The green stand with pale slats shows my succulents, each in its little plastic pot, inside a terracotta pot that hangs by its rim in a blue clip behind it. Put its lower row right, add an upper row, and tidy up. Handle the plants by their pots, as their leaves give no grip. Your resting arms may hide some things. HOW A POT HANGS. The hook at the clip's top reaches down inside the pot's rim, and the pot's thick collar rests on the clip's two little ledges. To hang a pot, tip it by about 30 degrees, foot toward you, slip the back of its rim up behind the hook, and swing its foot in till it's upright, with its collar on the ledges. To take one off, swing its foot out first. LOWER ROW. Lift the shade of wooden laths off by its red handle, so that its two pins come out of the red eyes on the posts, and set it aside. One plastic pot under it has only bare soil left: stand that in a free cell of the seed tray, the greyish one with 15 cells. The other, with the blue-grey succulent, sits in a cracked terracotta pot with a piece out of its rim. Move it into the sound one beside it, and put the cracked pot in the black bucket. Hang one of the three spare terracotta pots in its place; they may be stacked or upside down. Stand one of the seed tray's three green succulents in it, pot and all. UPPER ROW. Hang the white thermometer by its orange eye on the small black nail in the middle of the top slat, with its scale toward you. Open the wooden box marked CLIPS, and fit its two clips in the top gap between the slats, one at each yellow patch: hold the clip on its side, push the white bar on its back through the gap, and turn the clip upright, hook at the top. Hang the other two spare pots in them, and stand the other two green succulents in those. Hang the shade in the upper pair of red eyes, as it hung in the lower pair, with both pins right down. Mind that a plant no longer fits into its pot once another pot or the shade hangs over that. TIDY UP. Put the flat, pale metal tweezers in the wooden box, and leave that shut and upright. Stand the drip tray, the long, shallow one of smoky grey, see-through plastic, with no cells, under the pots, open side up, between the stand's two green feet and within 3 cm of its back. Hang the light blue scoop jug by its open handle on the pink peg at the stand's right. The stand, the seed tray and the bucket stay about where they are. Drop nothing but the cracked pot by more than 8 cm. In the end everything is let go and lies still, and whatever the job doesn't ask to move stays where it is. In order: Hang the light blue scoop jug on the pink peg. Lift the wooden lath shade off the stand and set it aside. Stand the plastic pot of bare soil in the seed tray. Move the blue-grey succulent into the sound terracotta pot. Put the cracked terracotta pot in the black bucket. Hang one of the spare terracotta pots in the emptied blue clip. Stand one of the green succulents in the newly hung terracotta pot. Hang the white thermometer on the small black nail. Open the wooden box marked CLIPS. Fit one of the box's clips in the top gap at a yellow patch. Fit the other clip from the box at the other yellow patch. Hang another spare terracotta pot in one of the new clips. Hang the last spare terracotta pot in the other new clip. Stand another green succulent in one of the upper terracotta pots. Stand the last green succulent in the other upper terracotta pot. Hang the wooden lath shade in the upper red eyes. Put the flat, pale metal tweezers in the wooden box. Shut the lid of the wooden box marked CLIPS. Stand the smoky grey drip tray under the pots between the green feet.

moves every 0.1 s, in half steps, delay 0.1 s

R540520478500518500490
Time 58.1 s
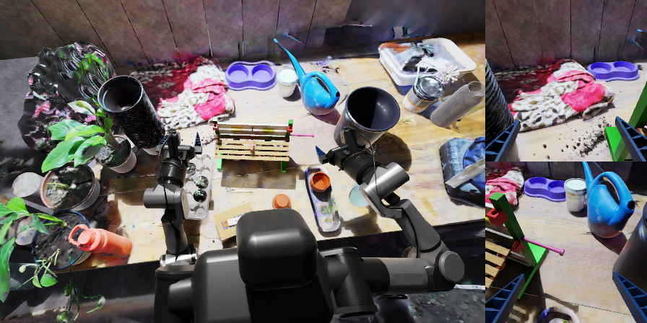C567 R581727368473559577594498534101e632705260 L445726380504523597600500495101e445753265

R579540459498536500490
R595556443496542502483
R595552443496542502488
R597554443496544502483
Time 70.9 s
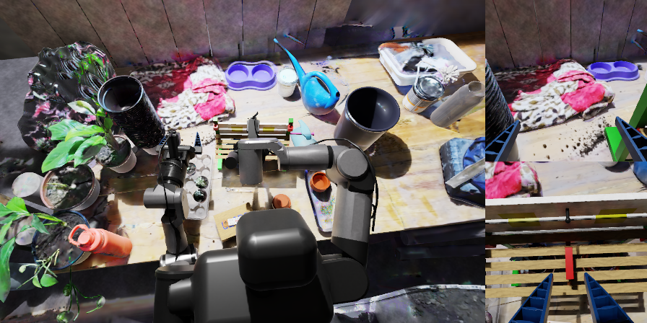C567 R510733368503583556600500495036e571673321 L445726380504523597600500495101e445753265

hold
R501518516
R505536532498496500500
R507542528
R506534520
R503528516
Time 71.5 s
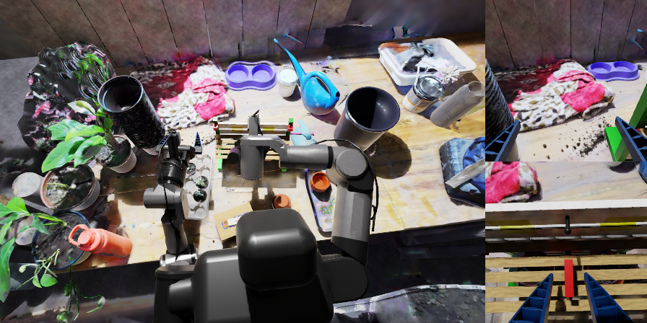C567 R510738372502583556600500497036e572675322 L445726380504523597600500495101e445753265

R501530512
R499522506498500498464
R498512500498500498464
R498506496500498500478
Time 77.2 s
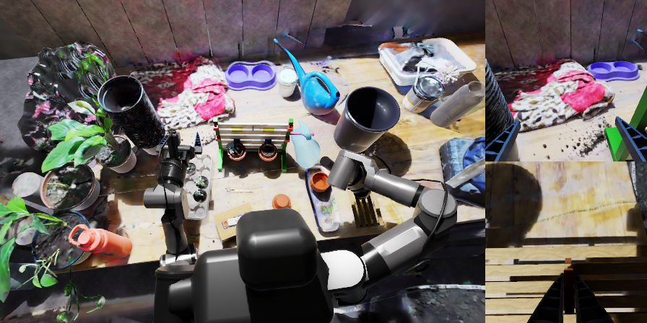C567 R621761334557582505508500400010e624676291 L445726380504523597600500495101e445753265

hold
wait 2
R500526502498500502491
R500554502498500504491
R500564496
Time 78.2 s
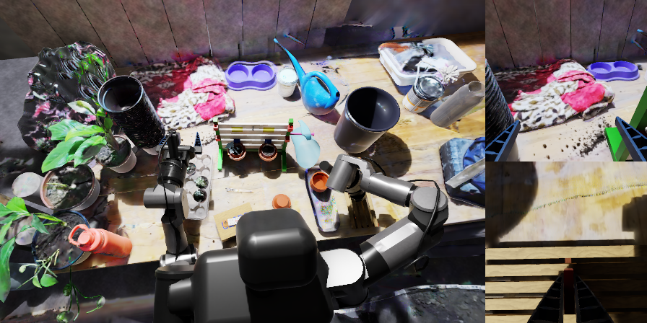C567 R621774335555584504507500400010e623681293 L445726380504523597600500495101e445753265

R500508498
hold
hold
R498502498
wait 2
R498502500500500500526
R498502500500500500526
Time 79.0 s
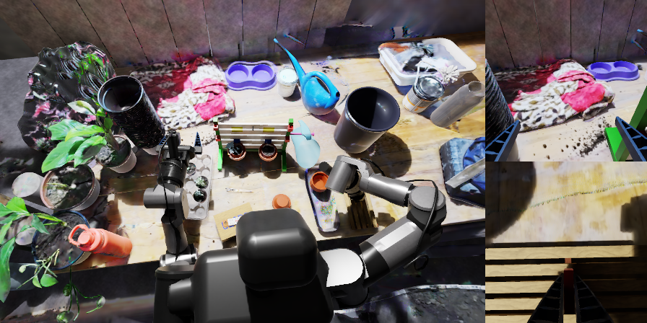C567 R621775335555584504507500400012e622682293 L445726380504523597600500495101e445753265

R500500500500500500520
hold
hold
hold
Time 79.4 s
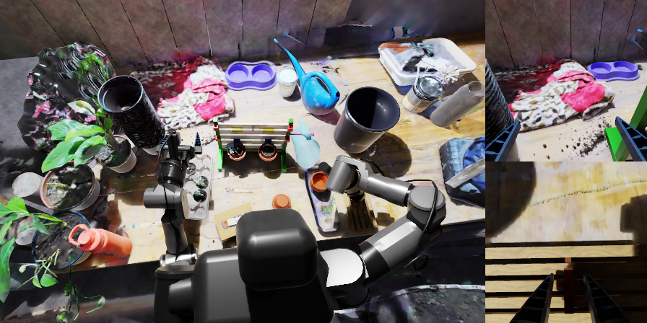C567 R621775335555584504508500400034e622682294 L445726380504523597600500495101e445753265

hold
R482474500
R464446497
R431444518506478497500
R413456532510458495500
R391470540508444495508
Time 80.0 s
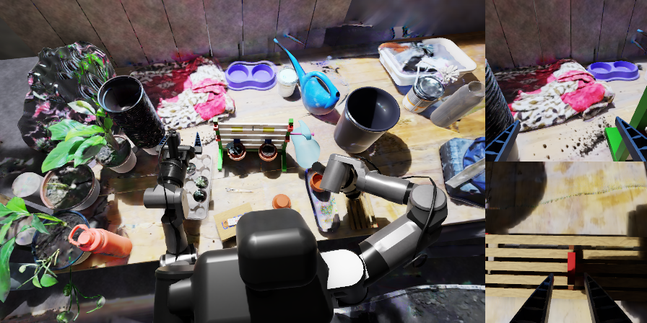C567 R613767336556582510516501401034e621680296 L445726380504523597600500495101e445753265

R388474544510440495508
R386476545510438495510
R387478540507438493506
R387478540507438493508
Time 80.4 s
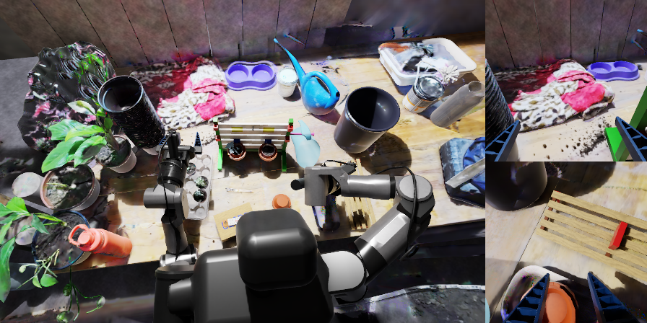C567 R591762345549579538555506417045e614681303 L445726380504523597600500495101e445753265

R387478540509438493506
R387476540509438493509e459484530
R387478538509438493506e460480526
R387474542509438493508
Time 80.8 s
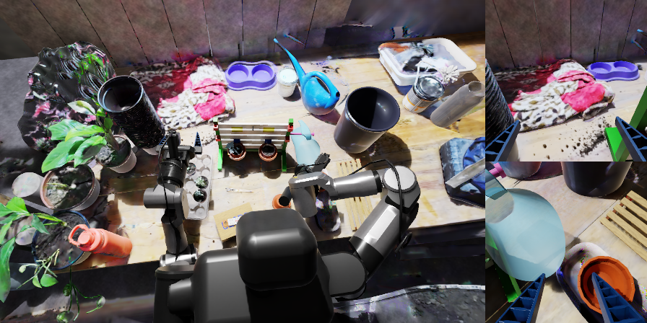C567 R568757353531573561586506449055e607681309 L445726380504523597600500495101e445753265

R389476540509440493506
R389476540510440495508
R391478538509440493506
R391476540509442493509
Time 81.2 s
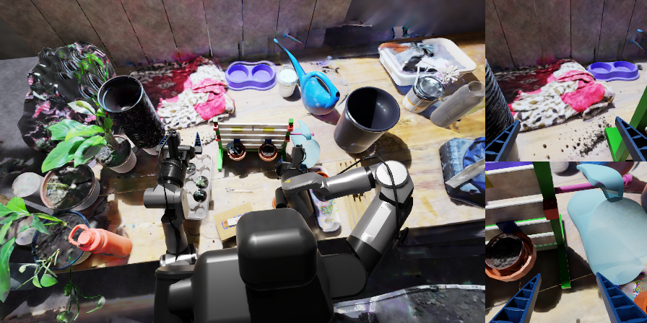C567 R548753361507569572599504486063e602678312 L445726380504523597600500495101e445753265

R391476540509442493506
R436482526506466497500
R483494508502492500500e502504500
Re504508500
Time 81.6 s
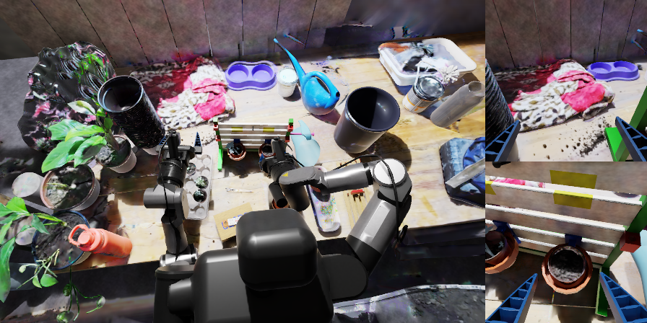C567 R529749368483565574597500523071e600676313 L445726380504523597600500495101e445753265

hold
hold
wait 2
R495514516
R491528531
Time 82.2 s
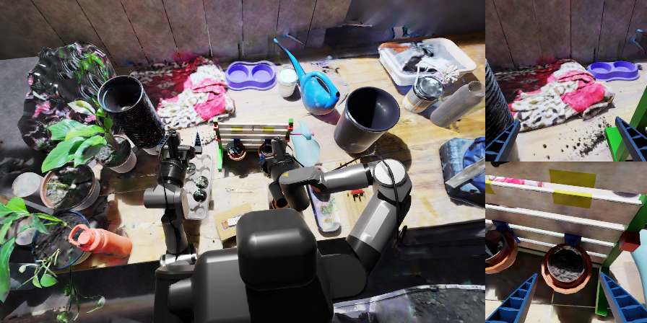C567 R529749368483565574597500522071e600677313 L445726380504523597600500495101e445753265

R493532529
R494526521500498500500
R496520518
R498520518
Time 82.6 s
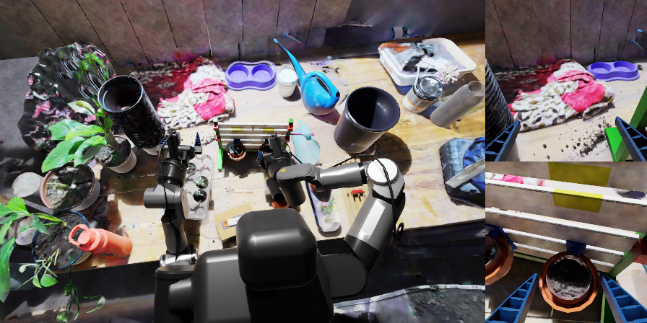C567 R527754374482564575597500523071e598680315 L445726380504523597600500495101e445753265

R499514510498500498460
R500506502498500498460
R500502500500500500460
R498502500500500500460
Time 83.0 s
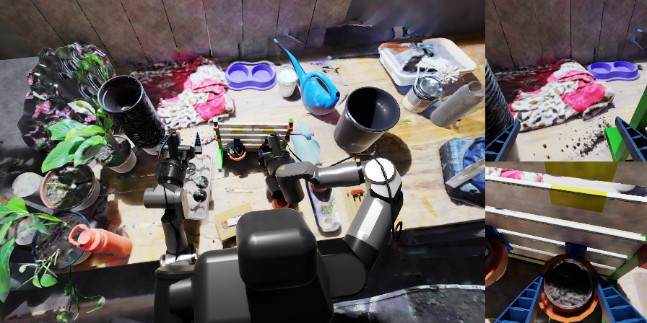C567 R527756376483565574597499523056e597681315 L445726380504523597600500495101e445753265

R500502500500500500460
R500502500498500500460
hold
hold
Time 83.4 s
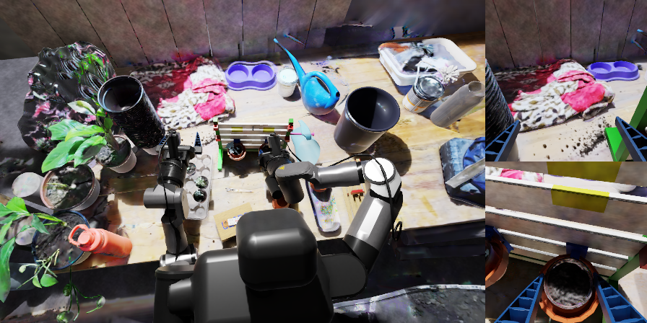C567 R527756376482565574597499524056e597681315 L445726380504523597600500495101e445753265

hold
hold
R502480498 L500500496508520481500
R502460496 L501498494519542462500
R498440496 L479506488522544456500e396482433
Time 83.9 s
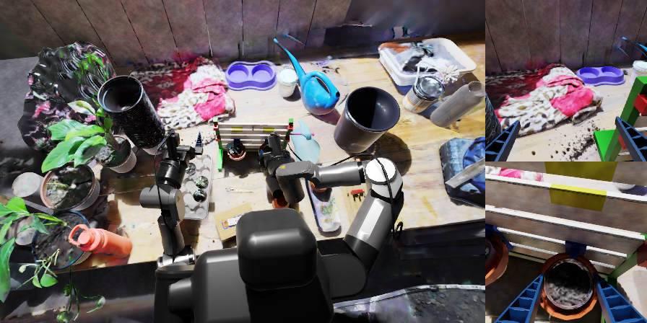C567 R527756375483566573597500523056e597681315 L448725380513519597599495488101e443753264

R496434498 L481504486528544453500e415480447
R496438478 L472500480543522462500e490504453
R494444458 L466490477559502469500e559526465
R457466448502494502490 L462492477559470485500e613538464
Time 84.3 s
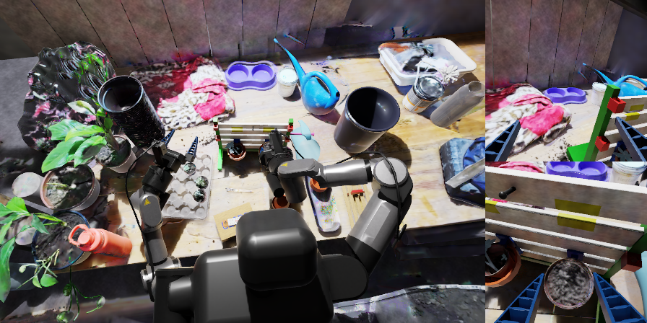C567 R527744371483566573597500523056e598674314 L447724377541491591588479458101e433752254

R421480451504486502490 L464490479558446499500e648536469
R393494453502480500490 L468490479549434508500e623524461
R386496460502480500490 L468488481543428510500e577512461
R384498464502480502490e420522529 L450466482529428505500e541506470
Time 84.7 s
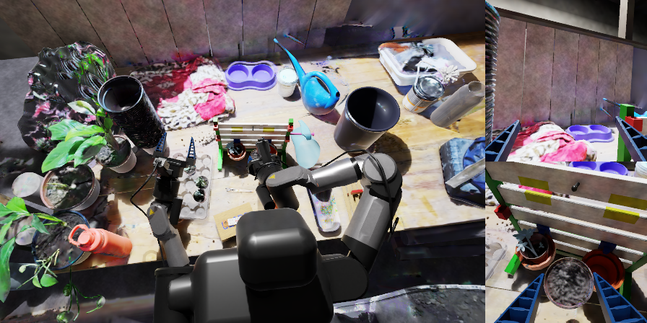C567 R512741361476565572595499532056e589673317 L443720374518460590597491476101e450757249

R384500466502480502490e422526523 L428450486516422501500e529502483
R386510480500480500490 L409444488485438491500e488500479
R383514493500480500490 L395444493454456482500e434492486
R389520514500482502490 L420468477435484490500
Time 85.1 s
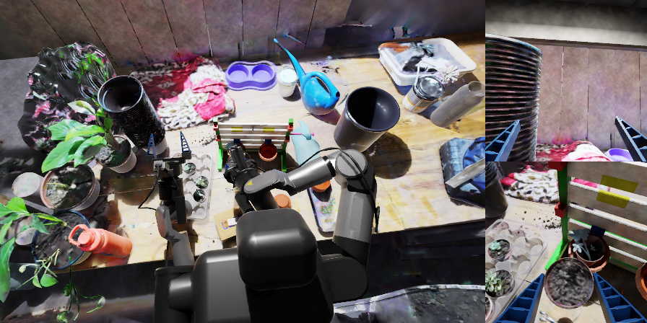C567 R489743356466565568589500545056e573677322 L430711372489455588599490508101e449756246

R392528530502482502490 L457506472417512497500e288430469
R408538550502486500490 L482540461409524510500e278388468
R417544562500488500490 L500560454405534513500e280344470
R426546573500490500490 L503568447405536519500e295304474
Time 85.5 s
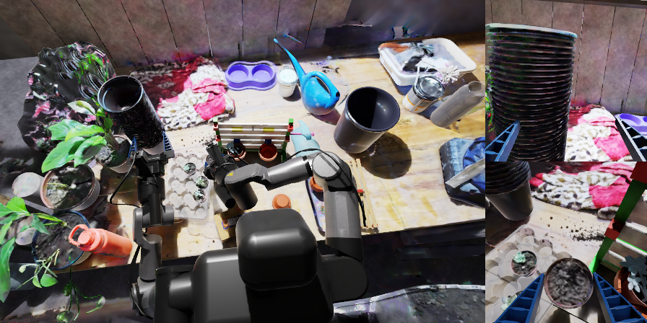C567 R468749363457564564583500556056e560683322 L420711368489494599599490511101e421744241

R433550576500492500490 L497566446411534520500e336286489
R462530548 L487560449419530519500e388292506
R491510515 L478556456425526517500e432314524
L482528478459512510500
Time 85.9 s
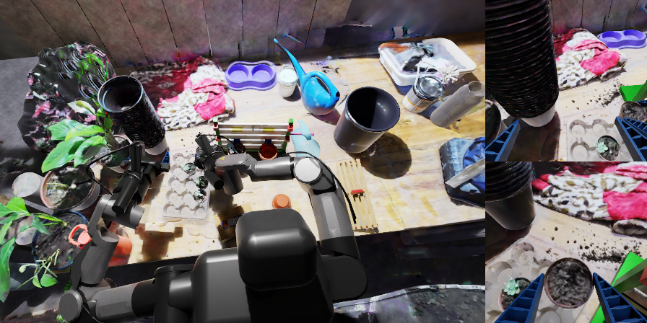C567 R458756375455565561581500559056e551689321 L420725358509550586599500489101e392710240

L490502497490502503500
hold
hold
hold
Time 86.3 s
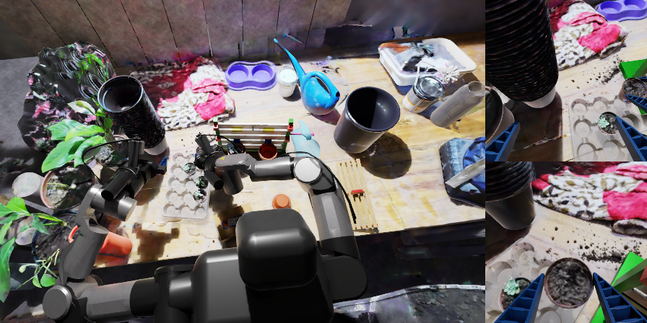C567 R458756375455565561580500559056e550689321 L418727357510560580599502486101e389699242

hold
R498520500
R498540502
R500550500
R502544500
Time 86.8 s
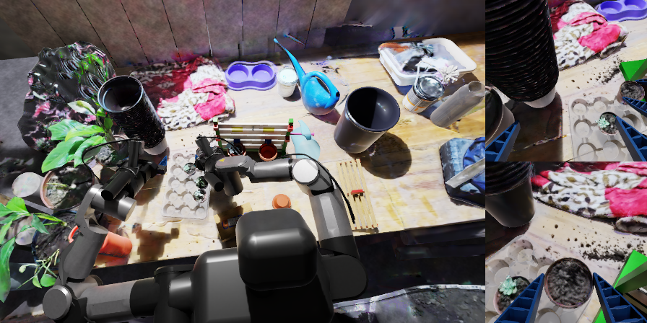C567 R458761375454564562580500560056e550692321 L418727357510560580599502486101e389699242

R500538500
R500534500
R500532500
R502532500
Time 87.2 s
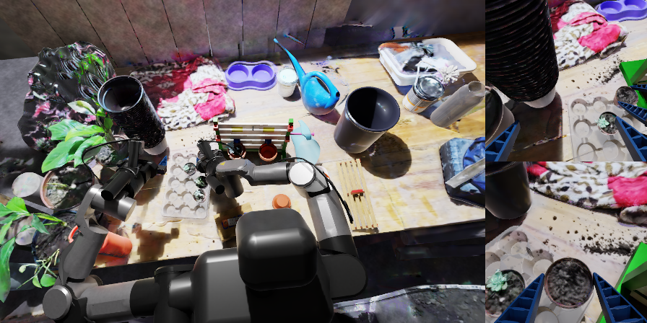C567 R458767375454564562580500560056e549696320 L418727357510560580599502486101e389699242

R502520500
R500508498
hold
hold
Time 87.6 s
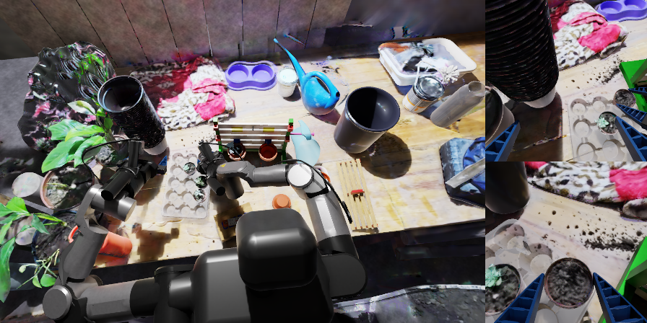C567 R458771375455565561580500560056e548699320 L418727357510560580599502486101e389699242

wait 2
R500500502500500500514
R500500502500500498514
R500500500500500498512
hold
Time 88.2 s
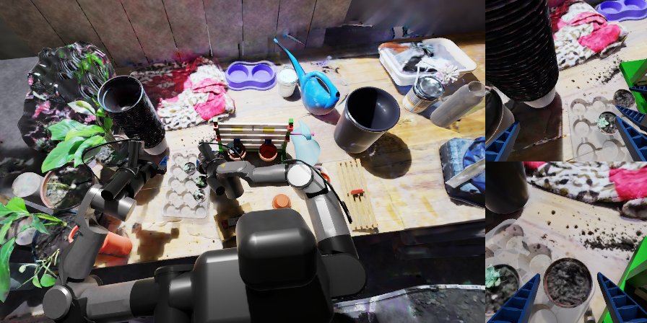C567 R458771375455565561580500559067e548698319 L418727357510560580599502486101e389699242

hold
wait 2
R516478478
R530458459
R543432464502502504500
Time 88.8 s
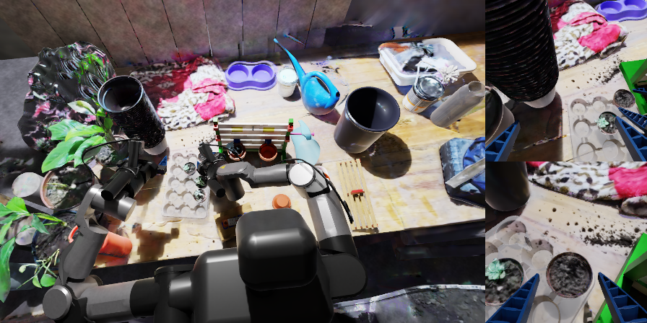C567 R460769372456565561580499559068e550696320 L418727357510560580599502486101e389699242

R552422475504504504500
R566410492509506505500
R572404501511508507500
R593426508513510509500
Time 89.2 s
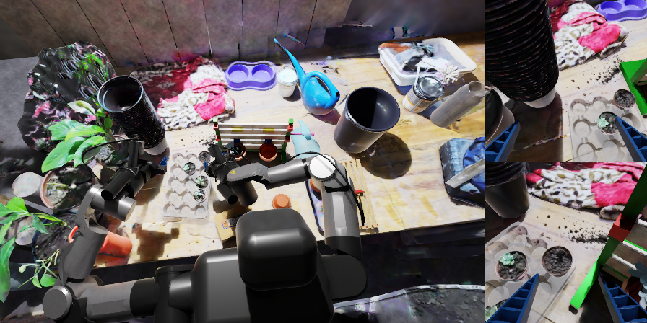C567 R469756367456563564582499557068e561688323 L418727357510560580599502486101e389699242

R605452505513512509500
R615506504511514507500
R613542502513512507500e593554480
R572544497504508504500e559546485
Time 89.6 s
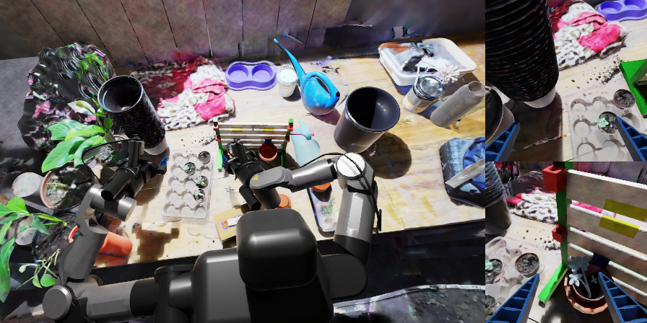C567 R488745369457552574586499551068e579685322 L418727357510560580599502486101e389699242

R530526495
hold
hold
hold
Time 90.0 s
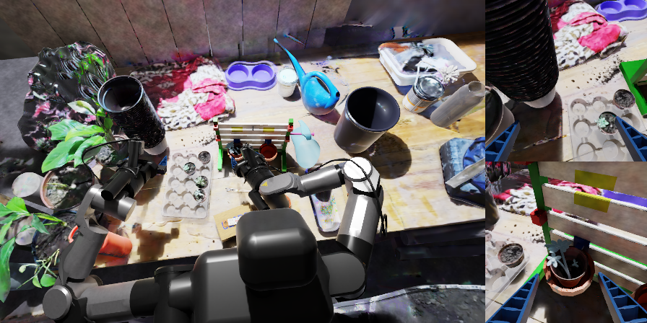C567 R497751368459551576588499548068e586691320 L418727357510560580599502486101e389699242

R494512519
R485524535
R485524533
R488520523
R488516519
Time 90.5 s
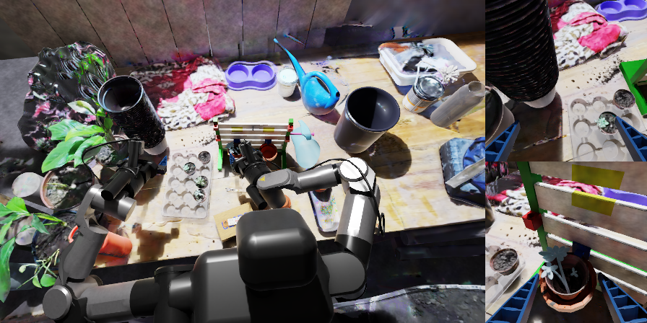C567 R496754373459550576588500547068e584692320 L418727357510560580599502486101e389699242

R488516519
R493510511500500500460
R498506502500500500460
R498504498500500500460
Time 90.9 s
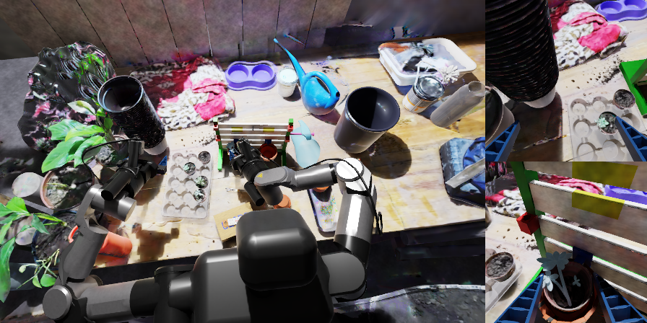C567 R494756377459550576588500547055e582694321 L418727357510560580599502486101e389699242

R498504498500500500460
R500504498498500498460
R500504498498500498460
hold
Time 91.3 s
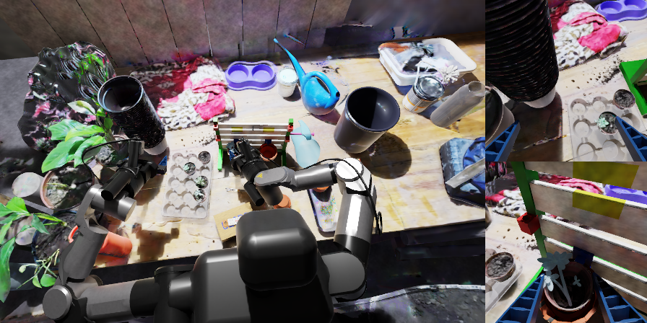C567 R494756377459550576588500547054e582694321 L418727357510560580599502486101e389699242

hold
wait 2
R500482498
R500462496
R500442496
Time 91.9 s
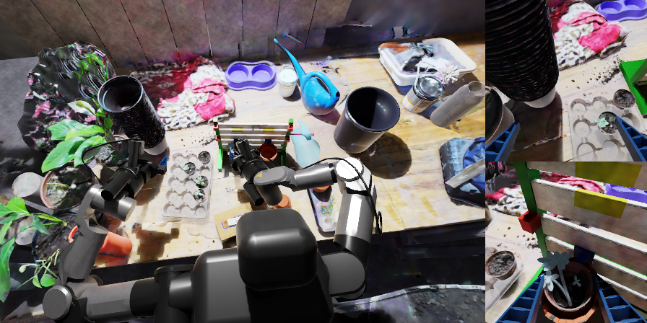C567 R493755376460552575588500547054e582692321 L418727357510560580599502486101e389699242

R500430500
R500434482
R501438464
R537460465504518502490
